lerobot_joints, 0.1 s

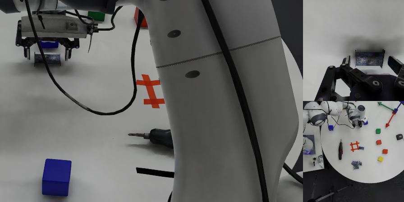R joints 21 47 -7 -92 8 139 10, 664 178 9, 0 0 -100, 0 100 0, 84. Camera -121 205 701, 65 -27 -71, -19 -96 20
{"j1.pos": 21.4, "j2.pos": 47.1, "j3.pos": -7.4, "j4.pos": -92.4, "j5.pos": 8.1, "j6.pos": 139.5, "j7.pos": 10.1, "grip.pos": 100}

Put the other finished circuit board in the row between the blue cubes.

{"j1.pos": 21.5, "j2.pos": 43.5, "j3.pos": -7.7, "j4.pos": -94.1, "j5.pos": 7.6, "j6.pos": 137.6, "j7.pos": 9.4, "grip.pos": 100}
